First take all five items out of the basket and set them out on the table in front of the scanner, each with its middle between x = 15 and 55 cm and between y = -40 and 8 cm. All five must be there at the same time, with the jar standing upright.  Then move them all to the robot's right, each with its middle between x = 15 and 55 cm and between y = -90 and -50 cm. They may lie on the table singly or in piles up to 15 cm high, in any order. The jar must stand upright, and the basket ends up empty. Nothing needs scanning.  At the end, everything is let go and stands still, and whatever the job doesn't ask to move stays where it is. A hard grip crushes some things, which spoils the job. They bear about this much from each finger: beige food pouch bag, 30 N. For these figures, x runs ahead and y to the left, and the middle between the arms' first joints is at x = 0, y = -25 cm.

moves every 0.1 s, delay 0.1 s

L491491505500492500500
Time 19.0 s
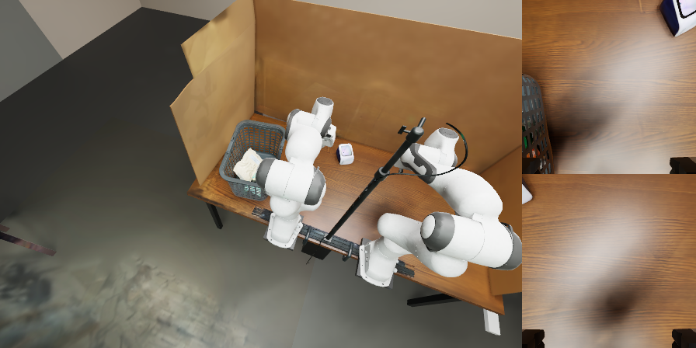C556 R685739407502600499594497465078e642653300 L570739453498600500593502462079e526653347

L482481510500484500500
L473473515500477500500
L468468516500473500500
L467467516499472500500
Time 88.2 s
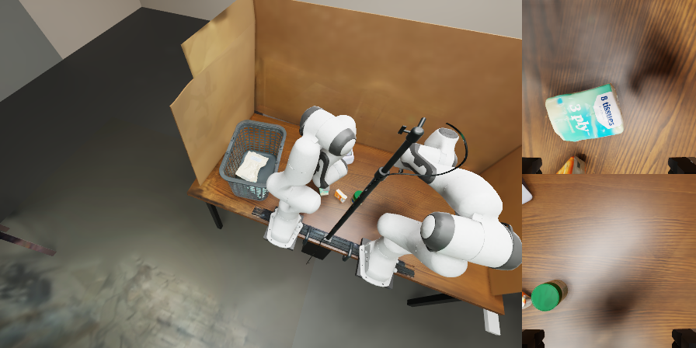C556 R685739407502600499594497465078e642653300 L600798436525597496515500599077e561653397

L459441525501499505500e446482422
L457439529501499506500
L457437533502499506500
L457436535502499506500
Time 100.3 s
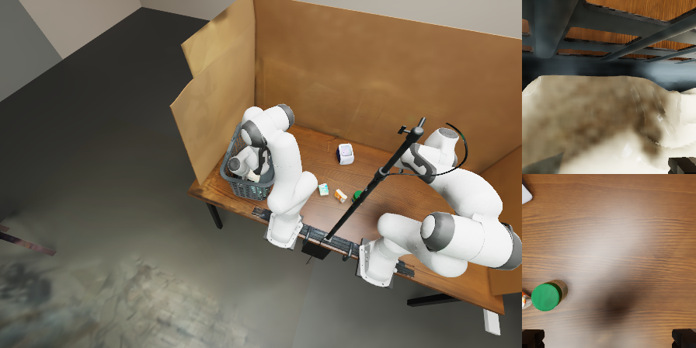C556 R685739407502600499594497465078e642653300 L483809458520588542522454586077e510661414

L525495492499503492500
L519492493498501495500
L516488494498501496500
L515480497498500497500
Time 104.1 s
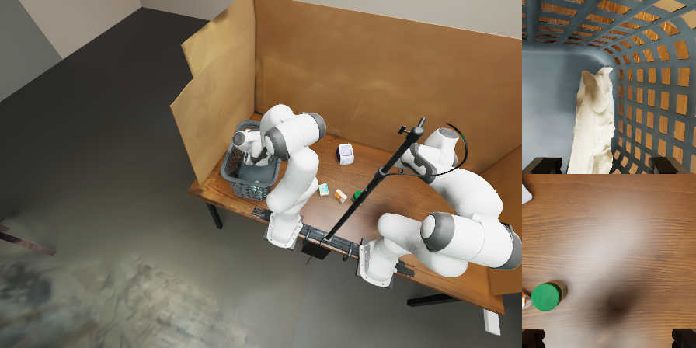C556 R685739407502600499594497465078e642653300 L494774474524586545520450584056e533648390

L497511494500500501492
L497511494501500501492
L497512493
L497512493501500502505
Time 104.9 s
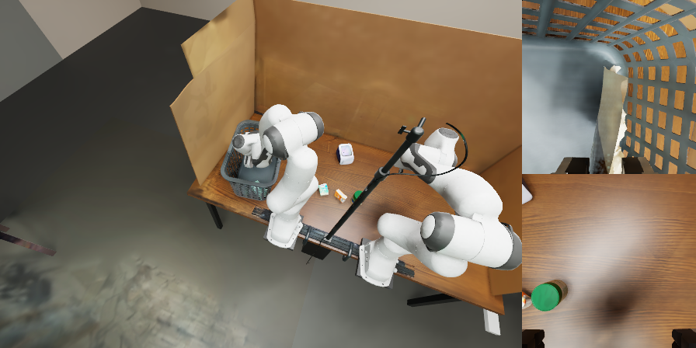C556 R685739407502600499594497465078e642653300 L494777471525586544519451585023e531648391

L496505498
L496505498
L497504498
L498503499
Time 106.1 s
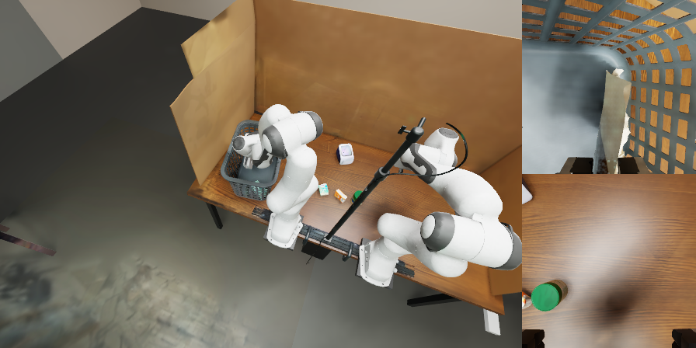C556 R685739407502600499594497465078e642653300 L493778471524586545520450584010e531648392

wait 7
L500493499
L500487498
L500469500497500502500
L501452501493499503500
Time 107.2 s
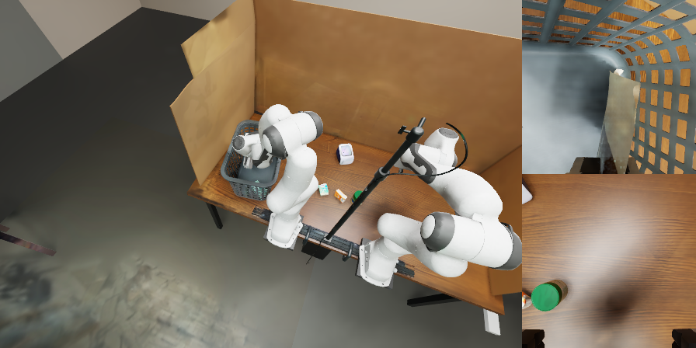C556 R685739407502600499594497465078e642653300 L493777471523586545521451584006e532648391

L504436504490498504500
L507426503489498505500
L507422502488497505500
L506422500486496506500
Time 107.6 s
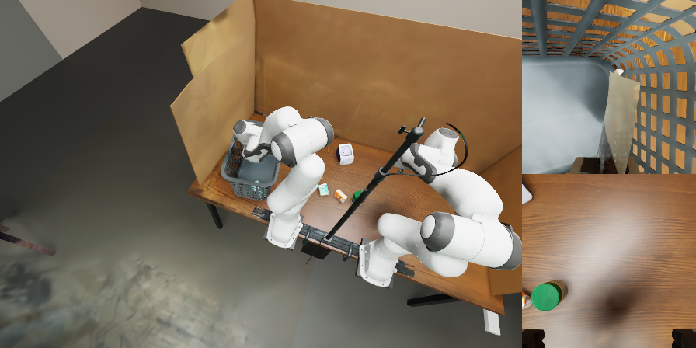C556 R685739407502600499594497465078e642653300 L492761474519591536524460588006e539647381

L505424500485496506500
L504426500484496507500
L503428502484496507500
L501429503484496507500
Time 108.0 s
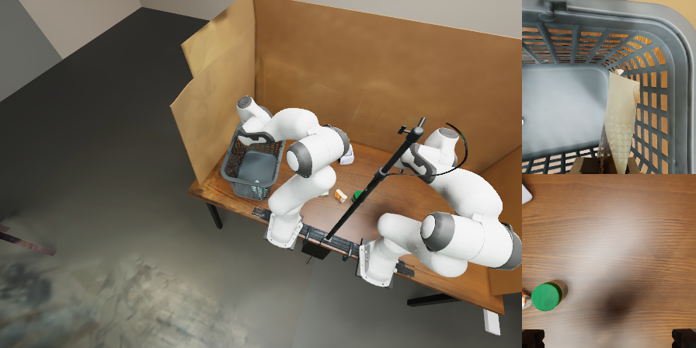C556 R685739407502600499594497465078e642653300 L494738477512596524526474593006e550648372

L500450501488496505500
L498472498492497503500
L497491495494497501500
L497500493495497500500
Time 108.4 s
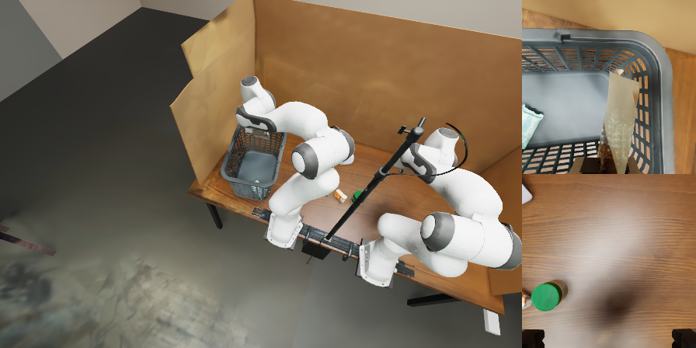C556 R685739407502600499594497465078e642653300 L495723479506599516526483595006e554648371

L497501493496497499500
L498501494496498499500
L498500496497498500500
L499499499
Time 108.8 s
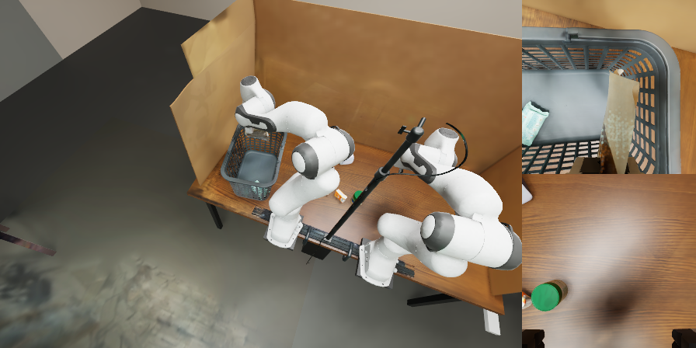C556 R685739407502600499594497465078e642653300 L495723477506599513525486596006e554648371

hold
hold
hold
hold
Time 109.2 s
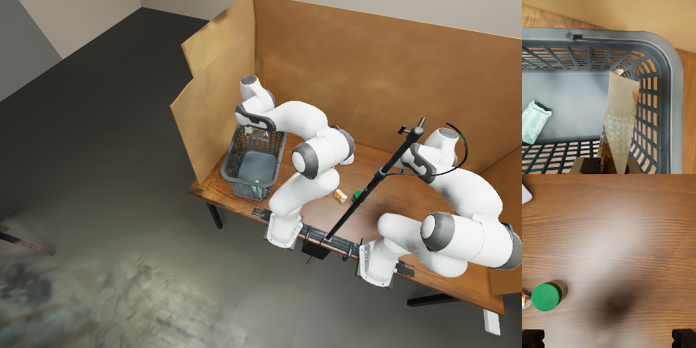C556 R685739407502600499594497465078e642653300 L494723477506599512523487596006e554648371

hold
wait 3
L500477493
L499454487
L502434481
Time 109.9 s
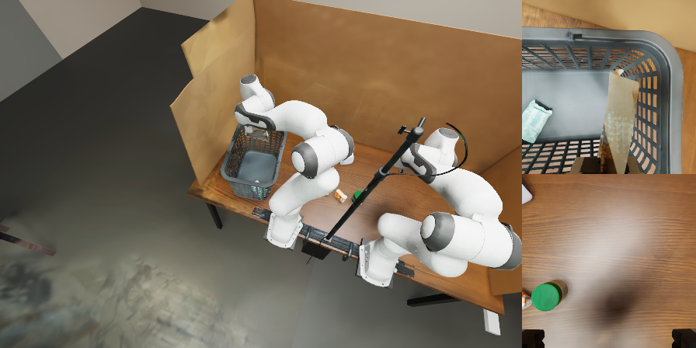C556 R685739407502600499594497465078e642653300 L495721477507599511524488596006e554648371

L505422477
L520435482503503499500
L533452489504507497500
L541469496504509494500
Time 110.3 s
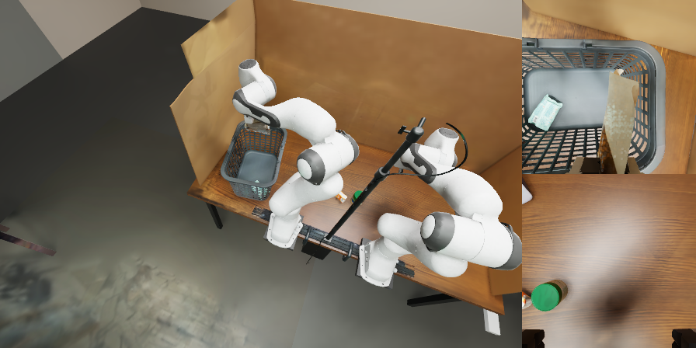C556 R685739407502600499594497465078e642653300 L496701473507599511524488596006e558650366

L548485503505511492500
L551494507506512491500
L552500508506513491500
L541502506505511493500
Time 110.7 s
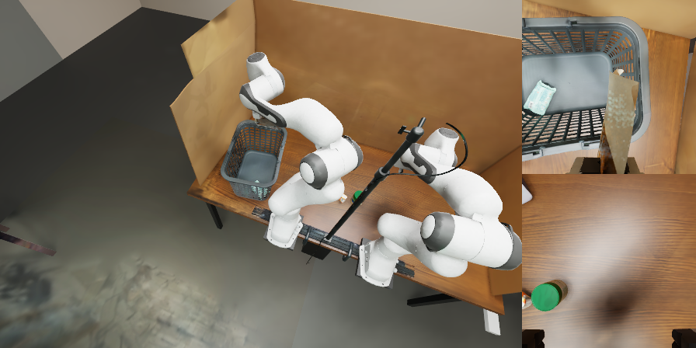C556 R685739407502600499594497465078e642653300 L509695474514598513531484594006e560651362

L541503505505511494500
L543504504506512493500
L549504505506512492500
L540504502506510494500
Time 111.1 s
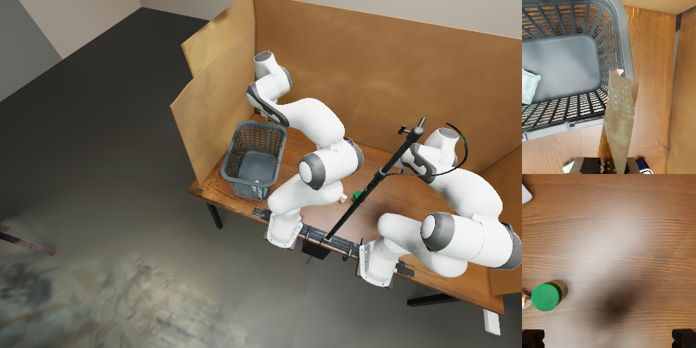C556 R685739407502600499594497465078e642653300 L521695477521597513538480590006e560651361

L541505502506510494500
L543506502506511493500
L548507503507512492500
L539506502506510494500
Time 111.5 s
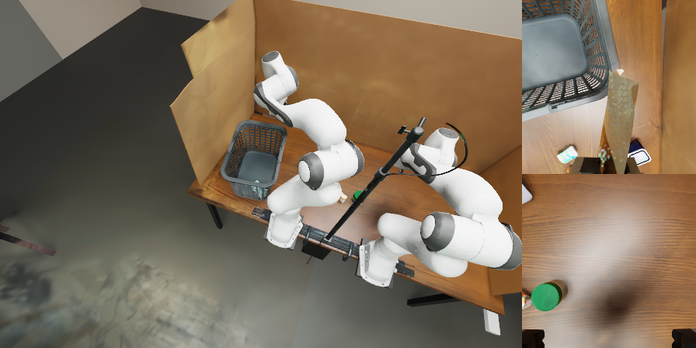C556 R685739407502600499594497465078e642653300 L533696480527595513545475586006e559651360

L539509501507510494500
L540511501508511493500
L545514502509512492500
L536513501508509494500
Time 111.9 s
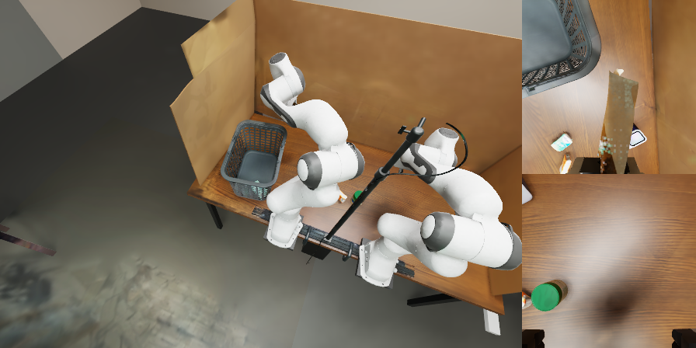C556 R685739407502600499594497465078e642653300 L545697481535593512551471581006e559651359

L536516500508509494500
L537519498509510493500
L542522498509511492500
L533519497508509493500
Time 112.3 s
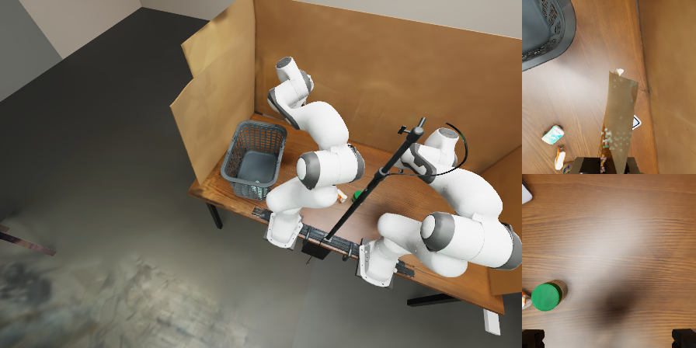C556 R685739407502600499594497465078e642653300 L557701482542590511557465575006e558651358

L532522495508509493500
L532525494509509493500
L535529492509510492500
L528525493508508494500
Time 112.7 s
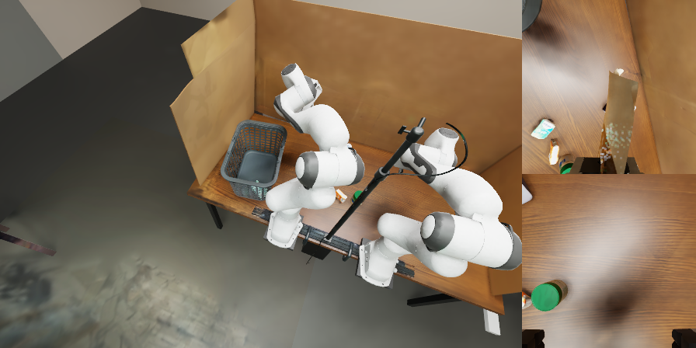C556 R685739407502600499594497465078e642653300 L568707480548587509561459568006e558651357

L527528491508508494500
L526530490508508493500
L529534488509509492500
L522529490508507493500
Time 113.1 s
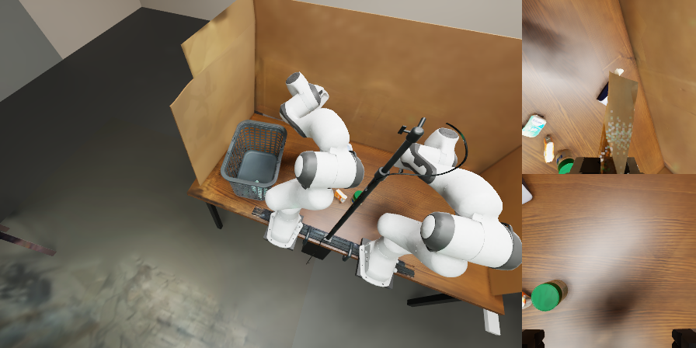C556 R685739407502600499594497465078e642653300 L577714478554584507564453561006e557652355

L522531489507507493500
L523533489508508493500
L526538488508509493500
L520533491507507494500
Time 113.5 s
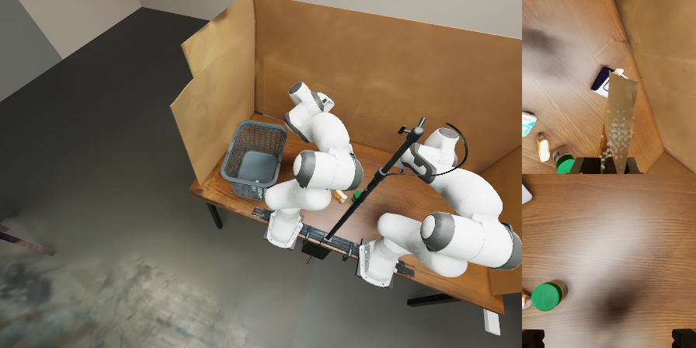C556 R685739407502600499594497465078e642653300 L585722474560580505566447553006e556651355

L520534490507506494500
L521534490507507493500
L524538488508508493500
L519532490507506494500
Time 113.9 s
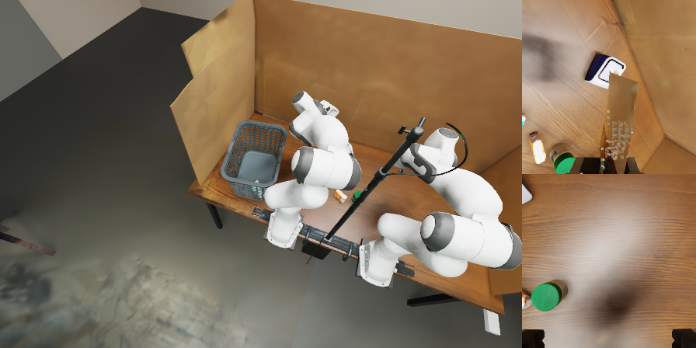C556 R685739407502600499594497465078e642653300 L593730470565576502567442546006e554651357

L519534490507506494500
L520535490507507494500
L523539488507508493500
L518534491506506495500
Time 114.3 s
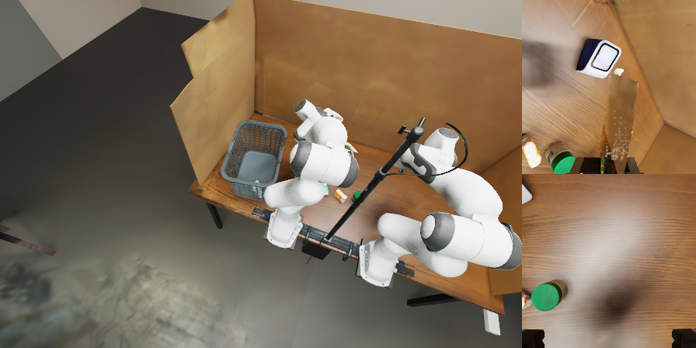C556 R685739407502600499594497465078e642653300 L601739467570572498567436538006e553650360

L518535491506506495500
L520536491507506494500
L523540489507507493500
L517535490506505495500
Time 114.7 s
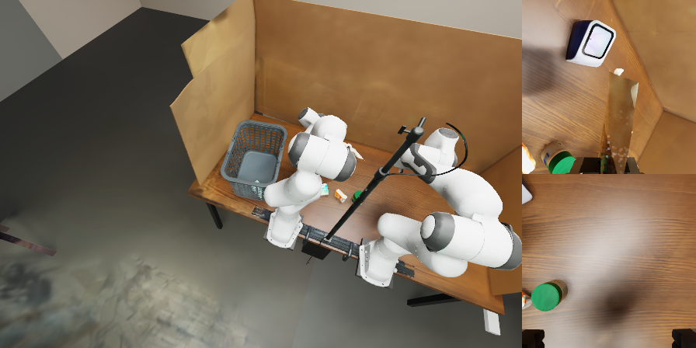C556 R685739407502600499594497465078e642653300 L608747463574567494566431530006e552648367

L517537490506506495500
L519538490506506495500
L522541489507507494500
L518535492506505496500
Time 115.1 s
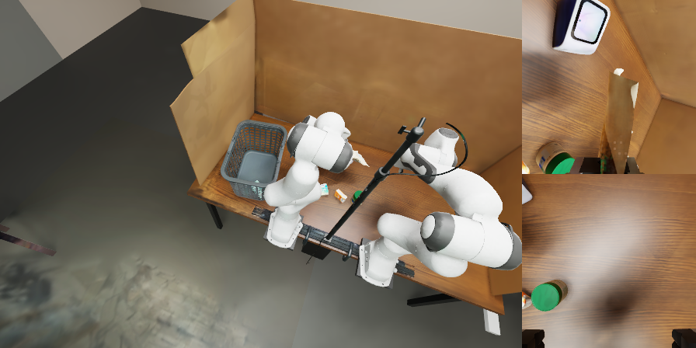C556 R685739407502600499594497465078e642653300 L615756459577563490563426523006e551648376

L520535493505506495500
L522536494506506495500
L525540492506507494500
L520535494506505495500
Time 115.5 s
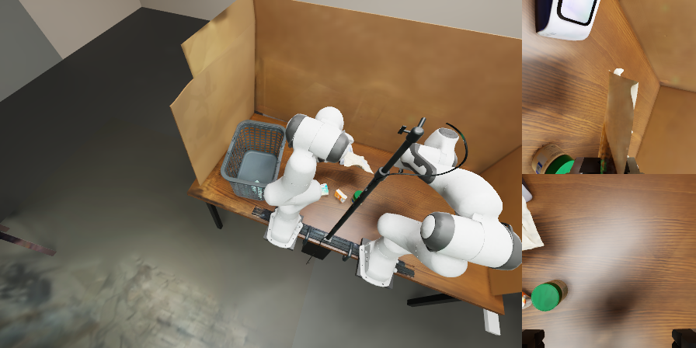C556 R685739407502600499594497465078e642653300 L622764455579559485561422516006e550648387

L521537493505506495500
L522539493506506495500
L526542491506507495500
L521537493505505496500
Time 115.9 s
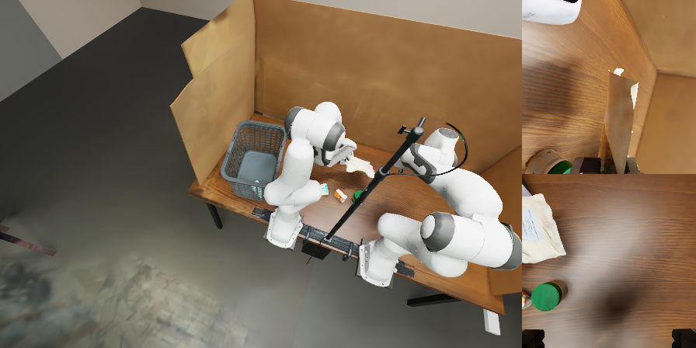C556 R685739407502600499594497465078e642653300 L629772451582554480557418508006e550651401

L518541494505504497500
L515546496505504497500
L514550495505504497500
L511544497504503498500
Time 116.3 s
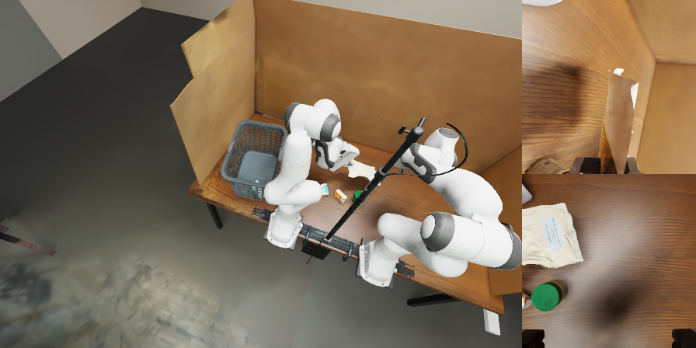C556 R685739407502600499594497465078e642653300 L636781448583551476553415503006e551657414

L506543499504501499500
L501540502504499501500
L498537502504498502500
L497533502503498502500
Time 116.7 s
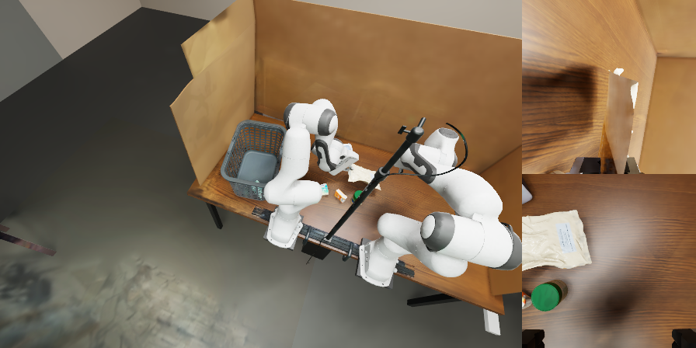C556 R685739407502600499594497465078e642653300 L639791448583548474550414501006e552664426

L497529501503499502500
L497525501503499502500
L496522500504499503500
L496521500504499503500
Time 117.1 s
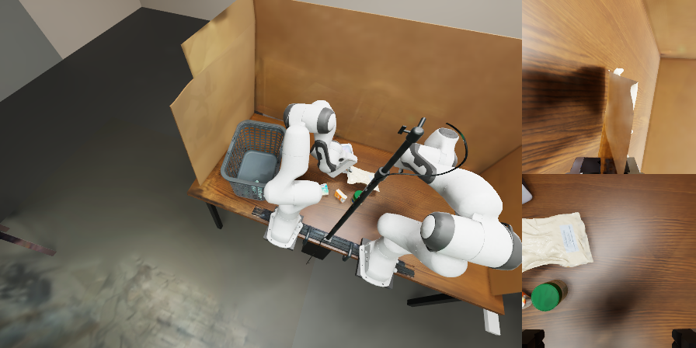C556 R685739407502600499594497465078e642653300 L639797448584548474550413501006e552669431

L496520499504499503500
L496520499504499503500
L495518499504499503500
L495515500503499503540
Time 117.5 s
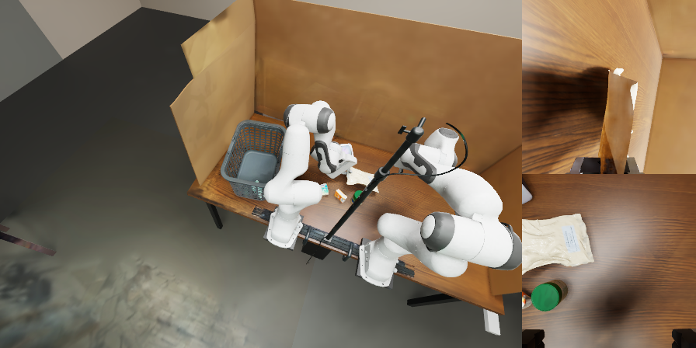C556 R685739407502600499594497465078e642653300 L639800448584548474550413501006e553672434

L494512500503499503540
L494511500504499503540
L494510499504499503537
L494510498504499503526
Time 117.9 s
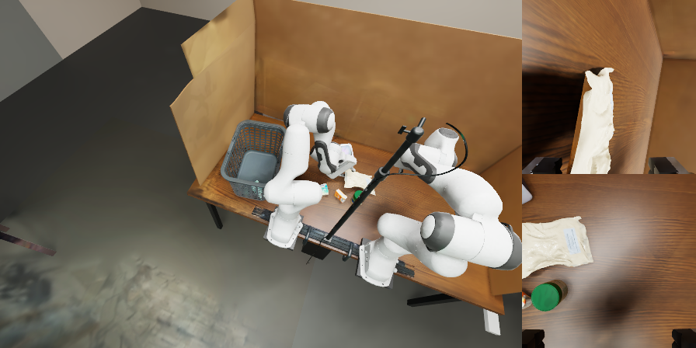C556 R685739407502600499594497465078e642653300 L639801448584548474550413501061e553673435

L495508498503499503509
L496506497
L497503498
L498500499
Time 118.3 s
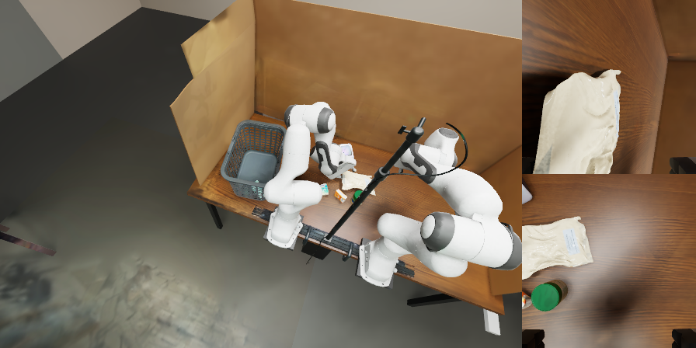C556 R685739407502600499594497465078e642653300 L639803448583551476552415499079e554673435

L498499499
L498499499
L498499499
L499498499
L499498500
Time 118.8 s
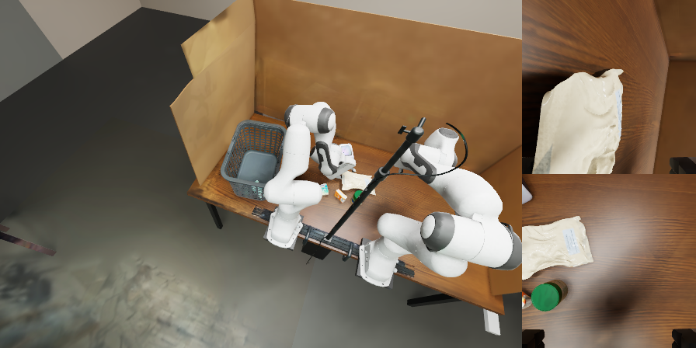C556 R685739407502600499594497465078e642653300 L638803448583551476552415499079e554673435

L499498500
L499498500
L499498500
L499498500
L499498500
L499498500
L500498501
L500498501
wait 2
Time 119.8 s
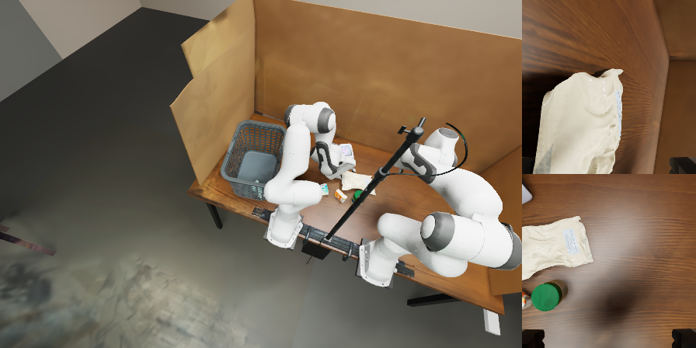C556 R685739407502600499594497465078e642653300 L638803448583551476552415499079e554673435

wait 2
L491499502
L482498505
L474496507
L469495508
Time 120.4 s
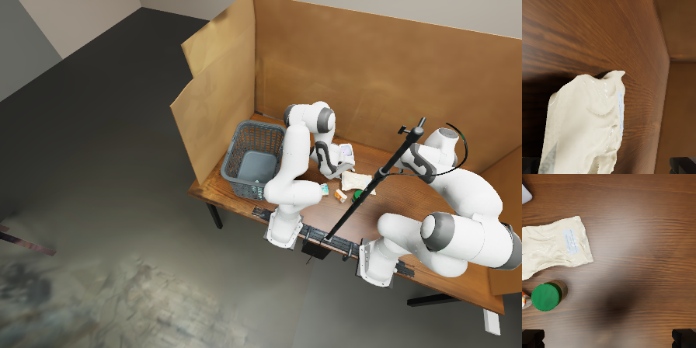C556 R685739407502600499594497465078e642653300 L636803449583552478553415499079e552672434

L469484508
L469474506499502498500
L474458504498502499500
L476446503498502500500
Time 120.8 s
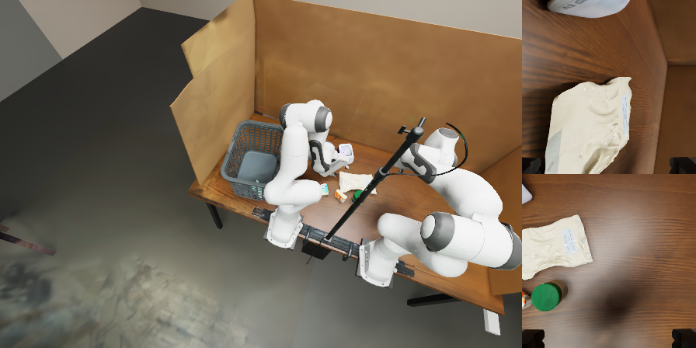C556 R685739407502600499594497465078e642653300 L627800452583551479552414499079e548668431

L473439503495500504500
L468436502493497507500
L457439504489493511500
L449442505486490515500
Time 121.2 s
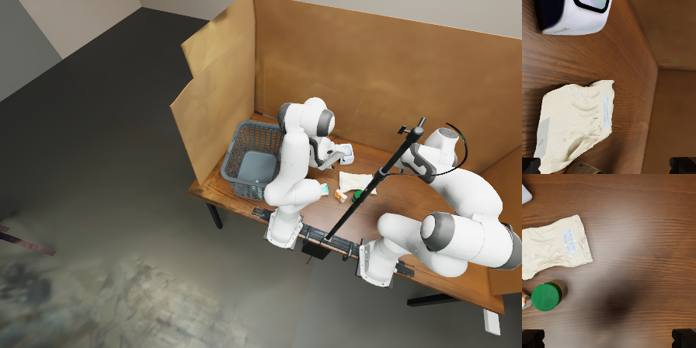C556 R685739407502600499594497465078e642653300 L619784456583551479553415503079e546657415

L443445506484488517500
L440447508483487517500
L440448508483486517500
L441449508483486517500
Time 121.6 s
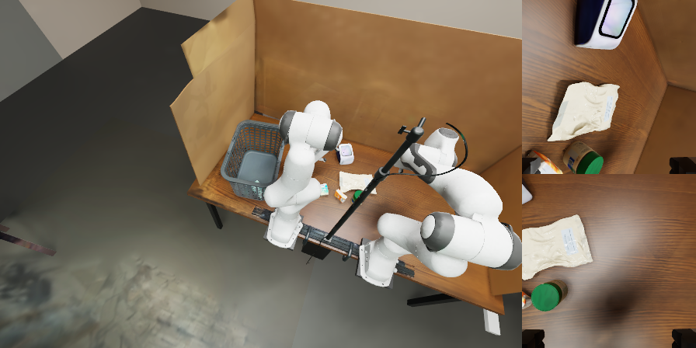C556 R685739407502600499594497465078e642653300 L603769460578560482563425522079e546649393

L442451506483486517500
L442453505482485518500
L447460502483486516500
L452466500485488515500
